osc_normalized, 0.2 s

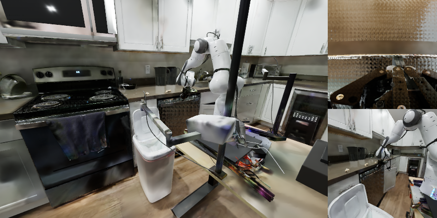R 593 -188 -96, 29 -3 -96, 11 99 0, 0. Camera -461 827 323, 77 -54 -34, -58 -82 0

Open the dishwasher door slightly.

[-0.119, 0.014, -0.010, 0.002, 0.027, -0.002, 1.00]
